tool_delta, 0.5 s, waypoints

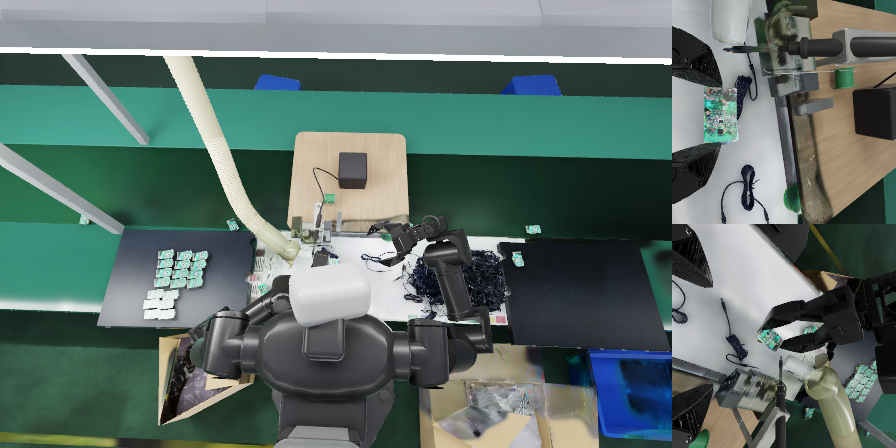R 108 1162 391, -69 72 -2, -39 -34 86, 92. L -38 1277 370, 21 73 65, 97 -5 -26, 56. Camera 1407, -1 92 39, 100 1 0

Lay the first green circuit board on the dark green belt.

R500500500 L528530490486503542489
